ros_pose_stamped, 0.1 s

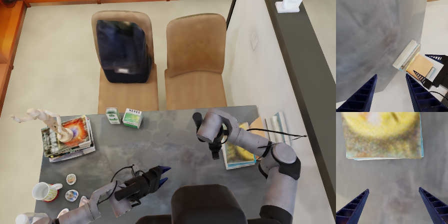R 392 -188 144, 0 -30 -96, -100 0 0, 99. L 274 49 136, 41 -66 -63, 64 -27 71, 58. Camera 80 57 1268, 41 -2 -91, -6 -100 0
right_pose: {position: {x: 0.3917, y: -0.1877, z: 0.1439}, orientation: {x: 0.701, y: -0.698, z: 0.105, w: 0.106}}
right_gripper: {position: 0.0994}
left_pose: {position: {x: 0.2744, y: 0.0489, z: 0.1355}, orientation: {x: 0.797, y: 0.421, z: 0.031, w: 0.431}}
left_gripper: {position: 0.0583}

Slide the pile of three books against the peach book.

right_pose: {position: {x: 0.3917, y: -0.1877, z: 0.1438}, orientation: {x: 0.701, y: -0.697, z: 0.106, w: 0.106}}
right_gripper: {position: 0.0996}
left_pose: {position: {x: 0.2735, y: 0.0494, z: 0.1348}, orientation: {x: 0.798, y: 0.421, z: 0.031, w: 0.430}}
left_gripper: {position: 0.0986}
